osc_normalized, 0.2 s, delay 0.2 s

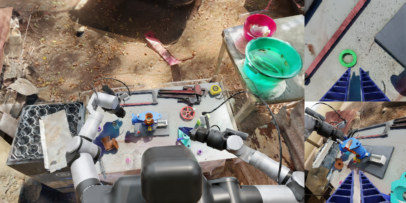R 345 -140 203, 54 76 -36, 44 -62 -65, 12. L 516 199 55, 17 -19 -97, -76 -65 0, 20. Camera 18 17 1204, 44 -1 -90, -6 -100 -2

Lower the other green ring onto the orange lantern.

[-0.002, -0.007, -0.001, 0.011, 0.000, -0.014, 0.78, 0.000, 0.000, 0.000, 0.000, 0.000, 0.000, 0.63]
